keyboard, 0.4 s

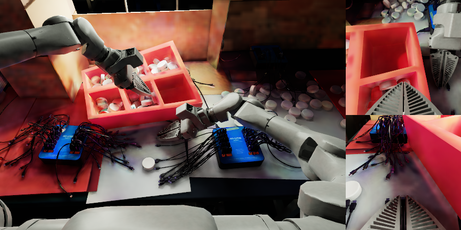R -66 779 548, -81 59 4, 5 1 100, 8. L -112 627 652, 50 85 15, 9 12 -99, 0. Camera 801, -2 76 65, 100 2 0

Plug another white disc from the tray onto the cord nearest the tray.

R> x8 L> a12 f19 w20 i1 q8 l6 z54
